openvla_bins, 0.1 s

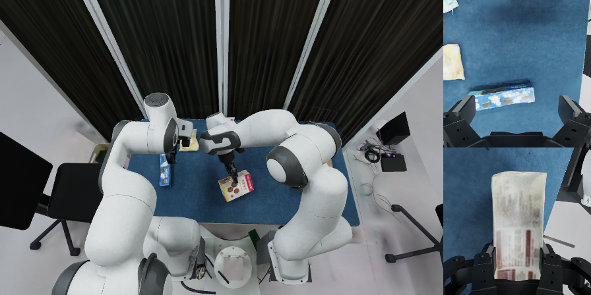R 58 151 1124, 28 89 36, 31 28 -91, 39. L -189 20 960, 0 49 87, -5 87 -49, 85. Camera 1173, -1 -47 -88

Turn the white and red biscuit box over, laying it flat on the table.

128 131 131 126 128 128 0 128 128 128 128 128 128 255
